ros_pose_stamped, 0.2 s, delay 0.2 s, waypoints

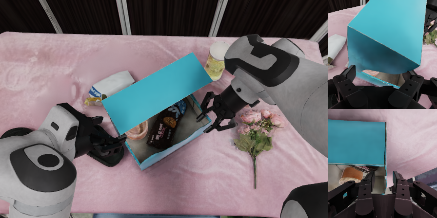R 473 -139 117, -38 55 -74, -82 -58 0, 33. L 408 131 221, 49 -49 -72, -57 -80 16, 85. Camera 217 -12 850, 38 1 -93, 5 -100 1
right_pose: {position: {x: 0.4732, y: -0.1387, z: 0.1168}, orientation: {x: -0.828, y: 0.429, z: 0.318, w: 0.167}}
right_gripper: {position: 0.0333}
left_pose: {position: {x: 0.4077, y: 0.1312, z: 0.2212}, orientation: {x: 0.891, y: -0.255, z: 0.328, w: 0.183}}
left_gripper: {position: 0.0846}

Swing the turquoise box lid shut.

right_pose: {position: {x: 0.4760, y: -0.2216, z: 0.1813}, orientation: {x: -0.828, y: 0.429, z: 0.322, w: 0.164}}
right_gripper: {position: 0.0344}
left_pose: {position: {x: 0.3883, y: 0.1173, z: 0.1975}, orientation: {x: 0.892, y: -0.255, z: 0.328, w: 0.181}}
left_gripper: {position: 0.0845}
